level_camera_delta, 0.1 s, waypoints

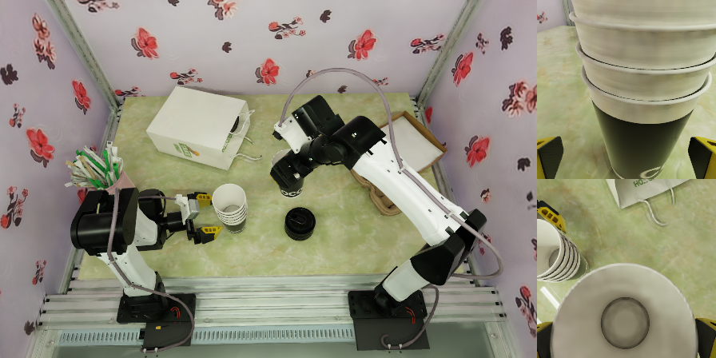R 51 680 449, -41 84 34, 67 2 75, 88. L -155 890 409, 96 14 25, 26 -1 -97, 83. Camera 965, 0 86 51, 100 0 0

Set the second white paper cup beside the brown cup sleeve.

R544520514505500505498 L474478488497506498501
